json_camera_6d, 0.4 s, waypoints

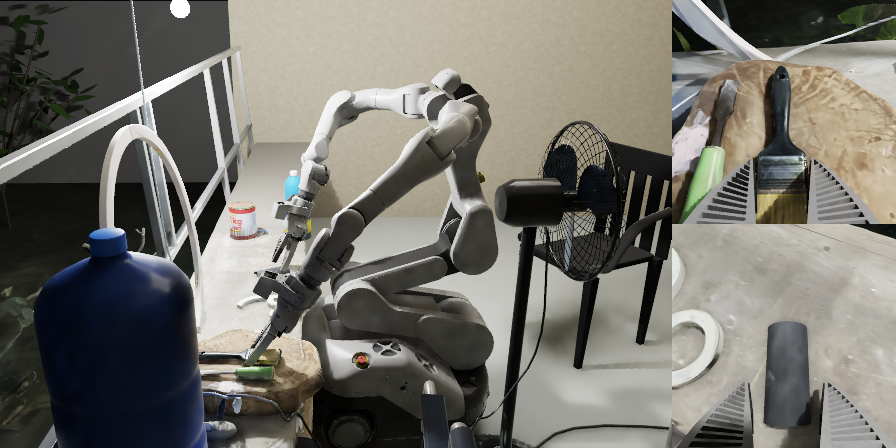R -195 134 2087, -37 92 12, -47 -30 83, 71. L -198 312 1453, -56 77 32, 7 -34 94, 53. Camera 877, 0 -94 -34
{"right": {"position": [-0.195, 0.134, 2.087], "rotation": [-0.803, -0.249, -0.542, -0.469, -0.298, 0.831], "gripper": 0.071}, "left": {"position": [-0.198, 0.312, 1.453], "rotation": [-0.827, -0.546, -0.137, 0.067, -0.337, 0.939], "gripper": 0.053}}

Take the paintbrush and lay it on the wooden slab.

{"right": {"position": [-0.198, 0.144, 2.089], "rotation": [-0.800, -0.249, -0.546, -0.471, -0.302, 0.829], "gripper": 0.072}, "left": {"position": [-0.199, 0.314, 1.452], "rotation": [-0.826, -0.546, -0.138, 0.067, -0.337, 0.939], "gripper": 0.049}}
